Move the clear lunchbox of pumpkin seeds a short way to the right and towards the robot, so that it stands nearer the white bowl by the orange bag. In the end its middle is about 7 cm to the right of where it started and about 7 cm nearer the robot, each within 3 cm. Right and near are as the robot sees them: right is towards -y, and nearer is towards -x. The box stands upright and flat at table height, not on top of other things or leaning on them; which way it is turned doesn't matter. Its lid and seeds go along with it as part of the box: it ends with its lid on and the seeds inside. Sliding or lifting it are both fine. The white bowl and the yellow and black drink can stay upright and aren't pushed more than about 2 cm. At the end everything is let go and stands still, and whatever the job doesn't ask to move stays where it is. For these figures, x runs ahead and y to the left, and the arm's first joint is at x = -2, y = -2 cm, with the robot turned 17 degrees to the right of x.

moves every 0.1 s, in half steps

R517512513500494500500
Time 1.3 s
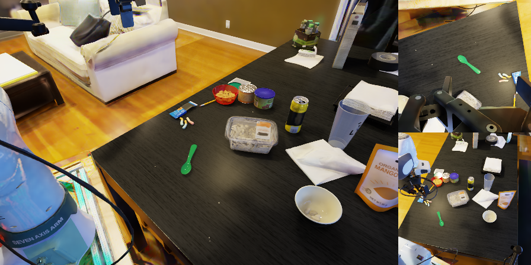C540 R455534374496600500453498588088e374480291

R532526525500490500500
R550540539500484500500
R563552548500480500500
R565552547499478498500
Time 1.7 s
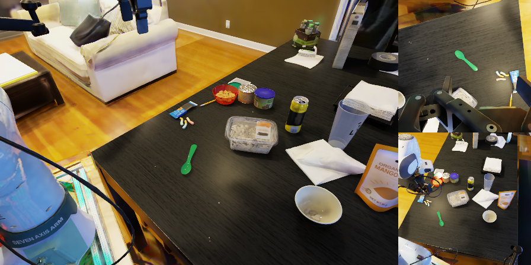C540 R461540379496600501448497585088e378477294

R567552548499478498500
R570552548498476497500
R571550550498476497500
R558536540499480498500
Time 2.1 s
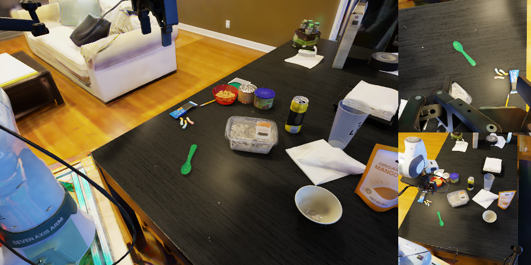C540 R470549385496600501440497580088e387472300

R559534541497480499500
R565536544499478498500
R573542549498476497500
R560534540499482498500
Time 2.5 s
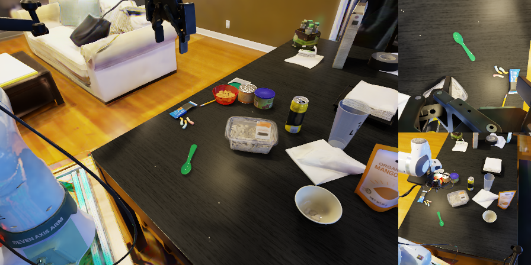C540 R477555391497600501432497574088e395469306

R561538542499482498500
R565540544499480498500
R571544550499476498500
R559534541499480498500
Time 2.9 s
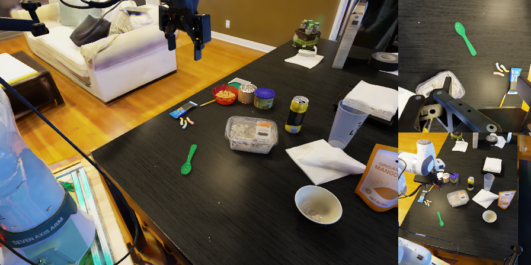C540 R484562396497600500426497567088e404467313

R562540544499480498500
R566544546498478497500
R571550550500476496500
R559538541499482498500
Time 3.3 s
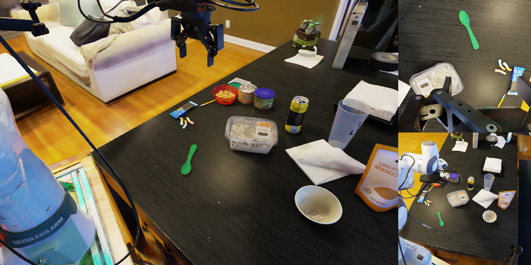C540 R491569402497600500420498560088e413467320

R561542542499482498500
R565544544501480497500
R573552549500476496500
R560542540501480497500
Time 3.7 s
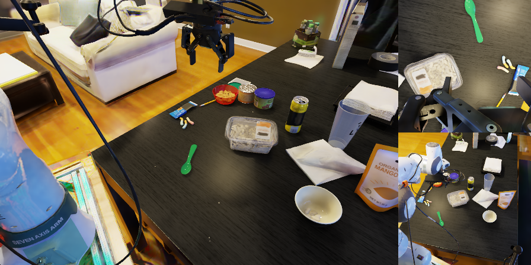C540 R498576407497600500416498554088e421468326

R561546542499480498500
R565548544499480498500
R572554547500478496500
R562544539500482496500
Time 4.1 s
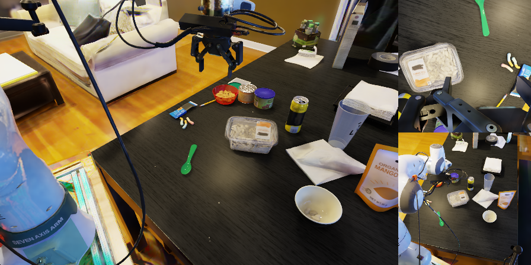C540 R504583412497600500411497546088e430471332

R563550541500480496500
R564552543500478496500
R570558548500476496500
R559546538501482497500
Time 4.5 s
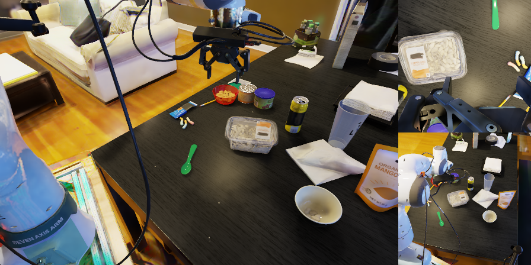C540 R511592417498600500407498538088e438475338

R563552541501482497500
R566554541500480496500
R572560544500476496500
R561550537500480496500
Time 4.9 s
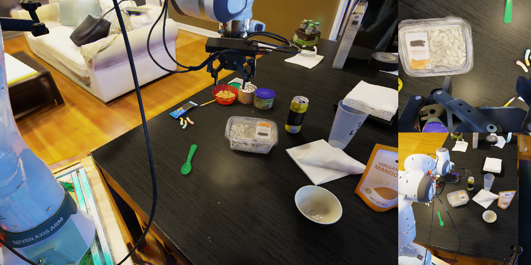C540 R518601423498600500404498528088e446481345

R562554539501480497500
R565558540501480497500
R569560542500478496500
R563552536500482496500
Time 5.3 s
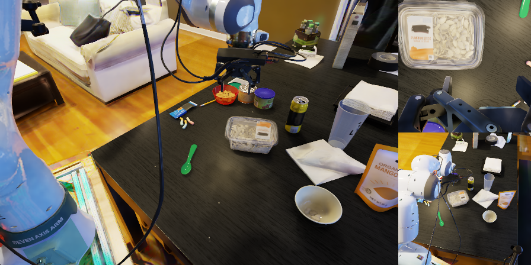C540 R524610428498600500402498520088e453488350

R559548534500484496500
R554542530501484497500
R549534526502486496500
R545530524502488496500
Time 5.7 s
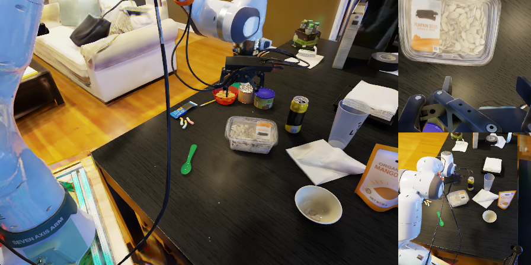C540 R528617431498600500401498513088e458495354

R540524520501490494500
R537518517500490496500
R535514514500492496500
R532512513500492496500
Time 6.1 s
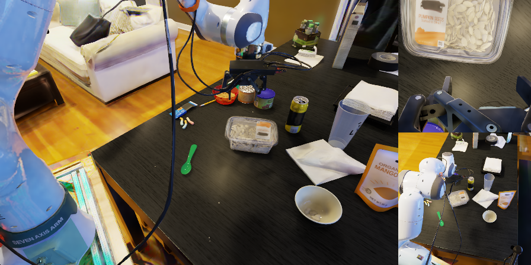C540 R531620433498600500401498510088e461498356

R529512513501492497500
R528512511501492497500
R524510509501494497500
R523504507501494497500
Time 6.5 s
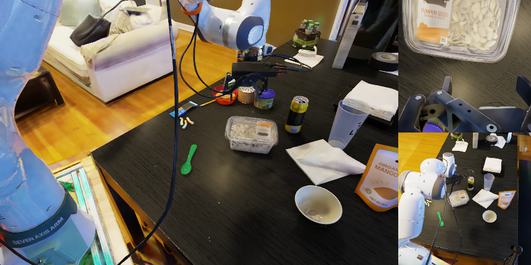C540 R533622434498600500400498508088e462500357

R519500504
R518498503
R517496501
R517496501
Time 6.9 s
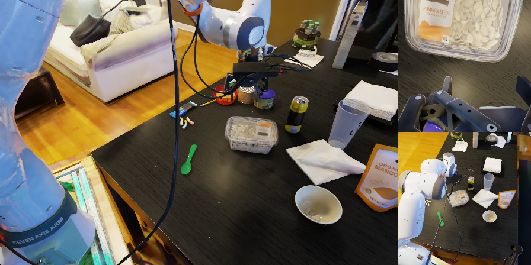C540 R534622435499600500400499507088e462501357

R514498500
R510500501
R504500502
hold
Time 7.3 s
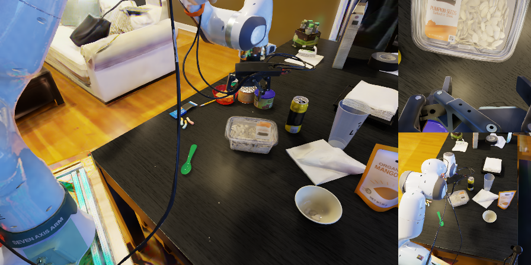C540 R535622435500600500400500506088e463502357

hold
R497500502
hold
hold
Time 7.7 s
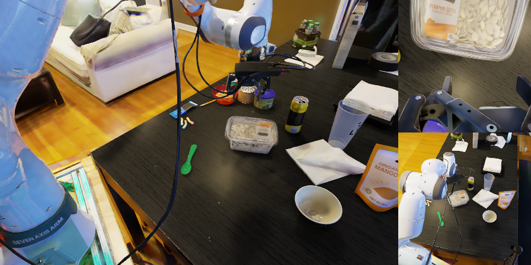C540 R535622435500600500400500506088e463502357

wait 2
R499518510
R501538521
R502564527
R505586530
R507588531
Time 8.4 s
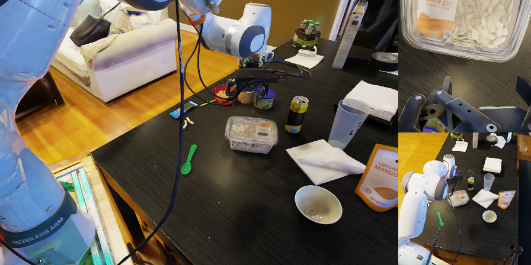C540 R535630437498600500400498505088e466507359

R507592522
R507594515
R508566509500504496500
R510550496499504494500
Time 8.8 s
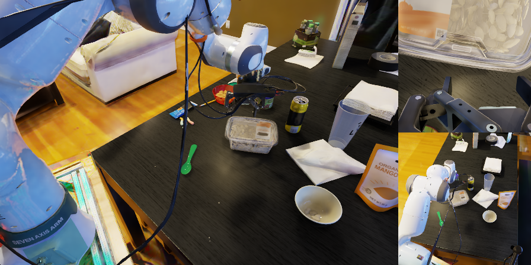C540 R534643438497600500400497505088e469515362

R511534484499504494500
R510518468499504494500
R509508454500504496500
R505502436
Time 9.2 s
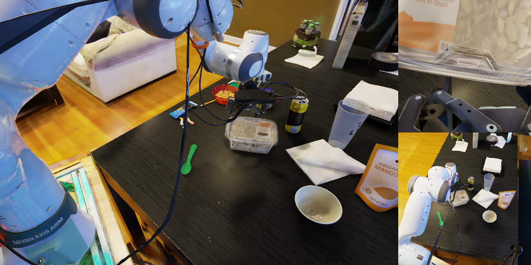C540 R536647435498600500400498506088e470517361

R503496418
R499490404
R496486399
R491482418
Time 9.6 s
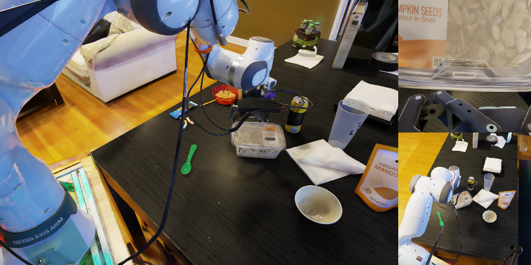C540 R538649426498600501400498507088e471514358

R488482427
R486482436
R486482440
R487484442
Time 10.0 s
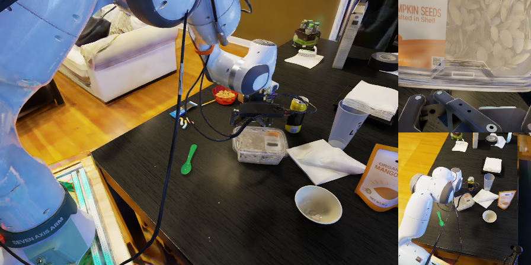C540 R538648419498600501400498507088e471510354

R490484450
R490484454
R490484457
R491486459
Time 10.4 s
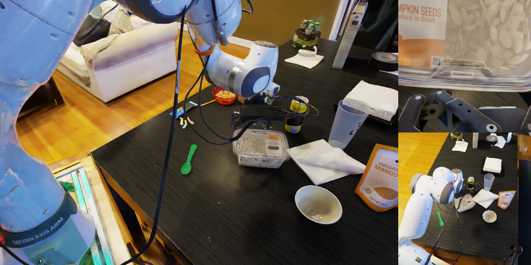C540 R538648415498600501400498507088e471509353

R491486456
R492486458
R493486462
R493486469
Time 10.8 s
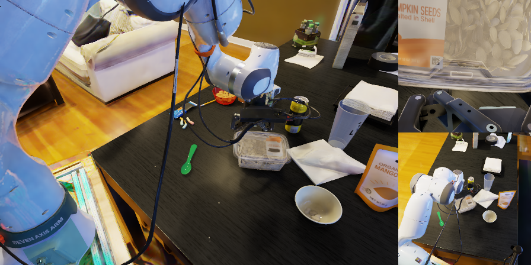C540 R538648412498600501400498506088e471507352

R493486474
R492486476
R492486479
R493490485
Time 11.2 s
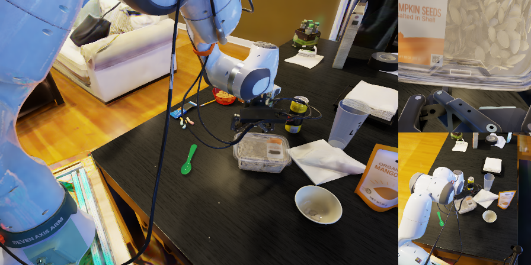C540 R537647410499600501400499507088e470506351

R493494493
R497500499
R499502503
R500504504
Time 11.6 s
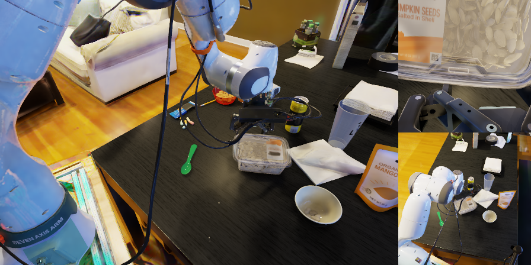C540 R536646409500600500400500506088e470504350

R501504506
R501504506
R503504505
R503504505
R503504505
R503504505
R503504505
R502498515
R504492526
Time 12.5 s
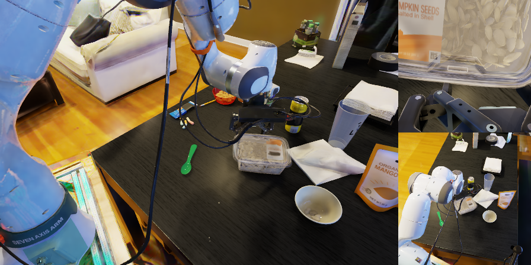C540 R536646409500600500400500506088e469504351

R504460533
R502432534
R498390527
R493356516
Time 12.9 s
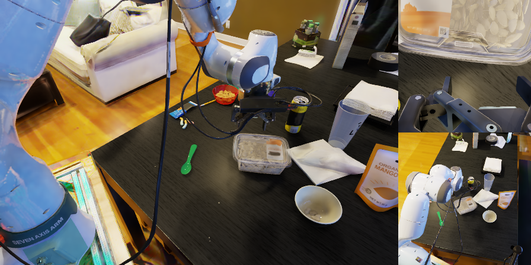C540 R539638415502600501400502505088e467501351

R488332507498504504500
R484322501499504506500
R480372494499502506500
R478424490497502507500
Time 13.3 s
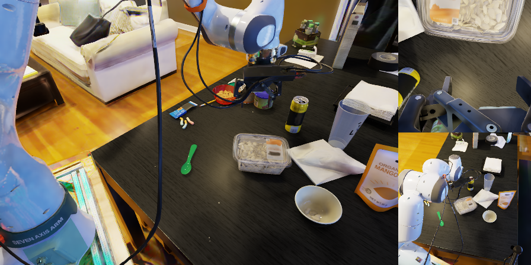C540 R540617417503600501400503506088e460492347

R476472489498502508500
R475500487498502508500
R476504489500502507500
R480502491500502507500
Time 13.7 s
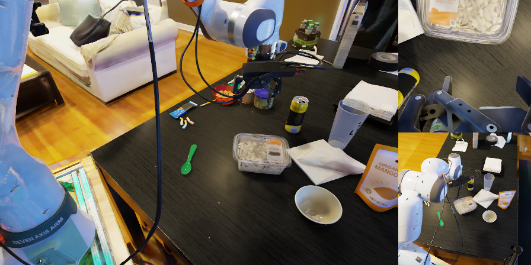C540 R538614416502600500400502506088e459491347

R487496494501502506500
R492494495
R495492496
R498492497
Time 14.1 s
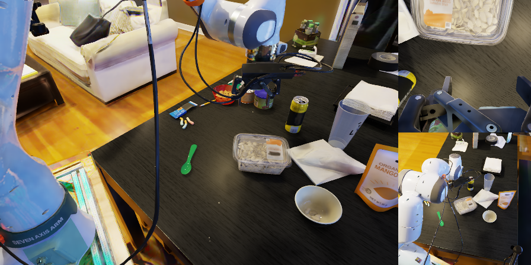C540 R537614415500600500400500507088e459490346

R497494499
R497496499
hold
hold
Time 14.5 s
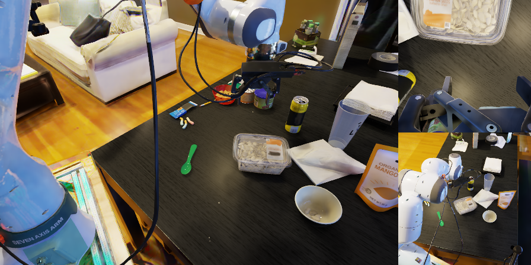C540 R537613415500600500400500507088e459490345

hold
hold
hold
hold
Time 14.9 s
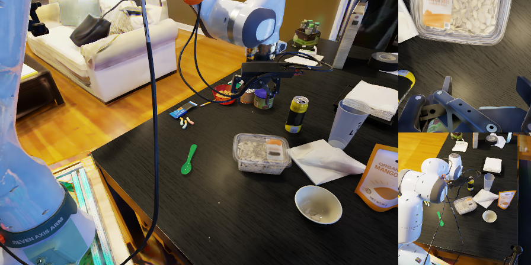C540 R536613415500600500400500507088e459490345

hold
hold
hold
hold
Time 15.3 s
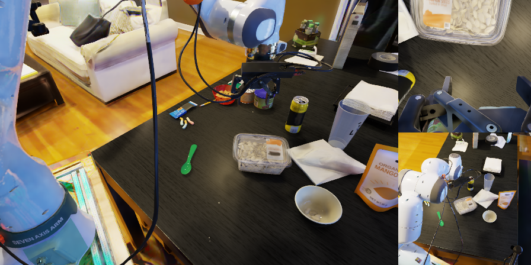C540 R537613415500600500400500507088e459490345

hold
hold
hold
hold
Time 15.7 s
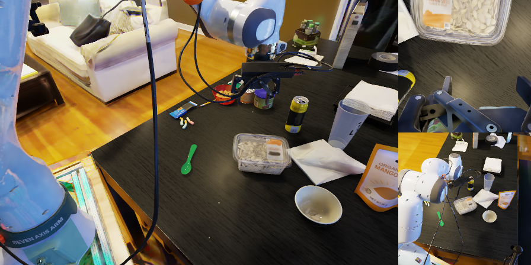C540 R537613415500600500400500507088e459490345

done
